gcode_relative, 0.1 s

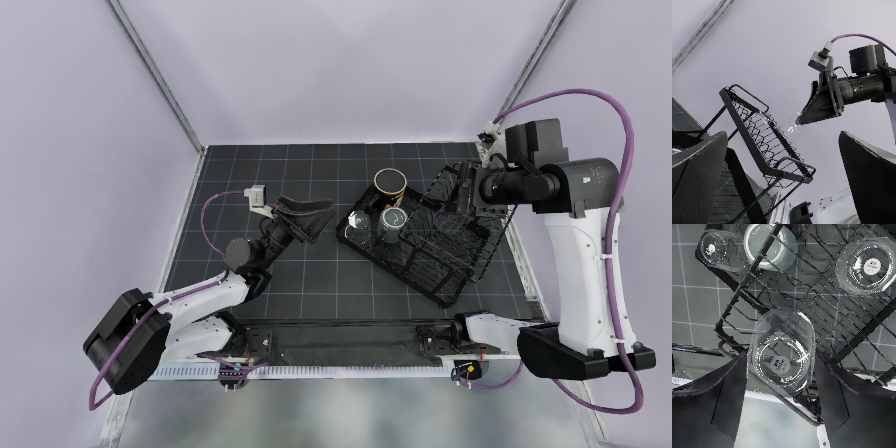R 221 -243 337, 54 21 -82, 2 -97 -24, 51. L 232 41 336, 56 -68 47, -71 -11 69, 89. Camera -111 15 856, 50 1 -87, -1 -100 -2

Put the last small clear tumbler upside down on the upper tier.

T1 G91 G1 X0.5 Y-1.2 Z-1.8 A-0.8 B-0.2 C0.1 S10.4
T2 G91 G1 X-0.5 Y0.5 Z-0.2 A0.0 B0.0 C0.0 S89.1
